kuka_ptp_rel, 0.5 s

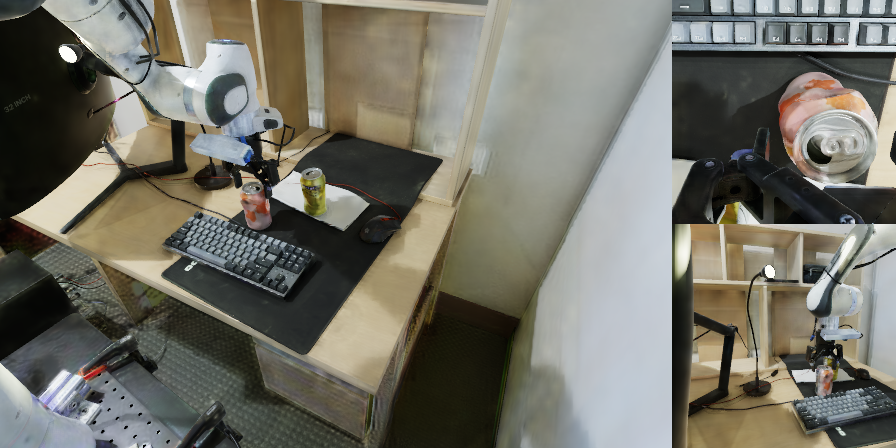R joints 12 25 2 -114 -1 141 7, 594 143 105, 0 0 -100, -9 100 0, 88. Camera 83 -451 629, 64 44 -64, 56 -83 -1

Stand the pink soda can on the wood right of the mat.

PTP_REL {A1 0.00, A2 -0.07, A3 -0.02, A4 -0.13, A5 -0.01, A6 0.18, A7 -0.01}
GRIP(64.5)
